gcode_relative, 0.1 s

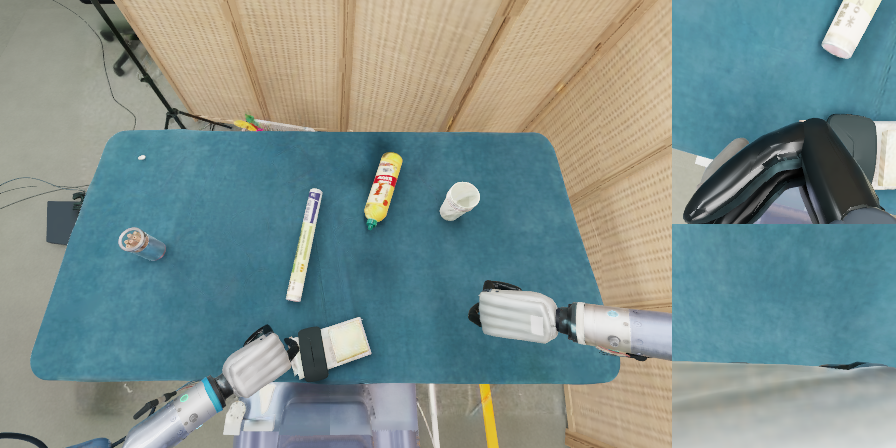R 339 -324 181, 13 -33 -93, -13 93 -35, 48, tips -24 94 114, -40 134 131, -35 80 77, -48 80 63, -63 76 56. L 246 117 97, 15 5 -99, 33 -94 0, 55, tips 15 92 116, 33 138 133, 34 76 83, 44 79 65, 61 78 58. Camera 265 -16 754, 37 1 -93, 4 -100 0

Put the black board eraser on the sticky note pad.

T1 G91 G1 X0.0 Y0.0 Z0.0 A0.0 B0.0 C0.0 S52.1
T2 G91 G1 X7.8 Y11.7 Z13.0 A0.0 B0.0 C0.0 S61.5
